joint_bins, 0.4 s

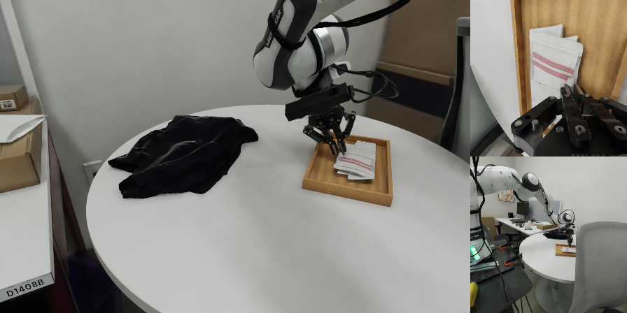R joints 12 69 -28 -68 4 119 35, 668 -159 38, -27 -36 -89, 58 68 -45, 10. Camera 104 329 403, 82 -31 -48, -35 -94 0

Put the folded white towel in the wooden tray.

129 128 127 126 130 130 128 0
